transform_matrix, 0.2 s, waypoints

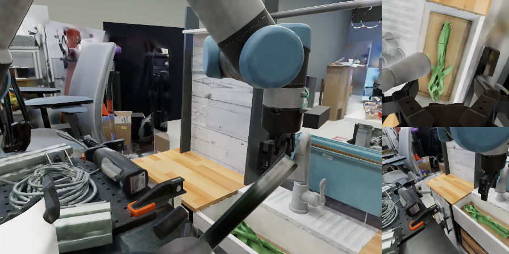R 574 -154 248, -1 0 -100, -95 -31 1, 85. Camera 138 -472 505, 55 79 -28, 82 -57 0
matrix: 0.305 -0.952 -0.007 0.574 -0.952 -0.305 0.000 -0.154 -0.002 0.006 -1.000 0.248; gripper: 0.085

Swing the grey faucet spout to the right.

matrix: 0.389 -0.921 -0.006 0.577 -0.921 -0.389 -0.001 -0.172 -0.002 0.006 -1.000 0.248
